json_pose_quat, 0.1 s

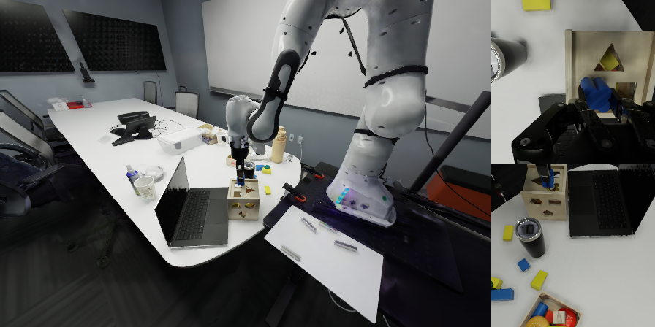R 395 187 182, -4 -2 -100, -66 75 1, 35. Camera 5 608 628, 55 -64 -54, -75 -66 2
{"arm": {"position": [0.395, 0.187, 0.182], "rotation": [0.022, 0.353, -0.935, 0.004], "gripper": 0.035}}

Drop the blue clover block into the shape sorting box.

{"arm": {"position": [0.400, 0.195, 0.174], "rotation": [0.005, 0.357, -0.934, 0.001], "gripper": 0.000}}
